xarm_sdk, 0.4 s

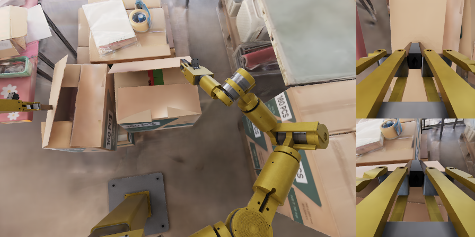R 680 -396 414, 76 15 -64, 5 -98 -18, 0. L 546 227 368, 25 -32 -91, -10 -95 31, 0. Camera 228 -247 1139, 24 -11 -96, -15 -99 8
right.set_servo_cartesian([680.2, -395.9, 414.1, -164.6, -48.7, -8.8])
right.set_gripper_position(0)
left.set_servo_cartesian([545.8, 227.4, 368.3, 161.5, -15.5, -1.0])
left.set_gripper_position(0)

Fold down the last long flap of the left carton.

right.set_servo_cartesian([667.7, -396.1, 394.6, -165.6, -46.2, -7.6])
left.set_servo_cartesian([543.3, 213.3, 357.8, 160.1, -15.6, -1.0])
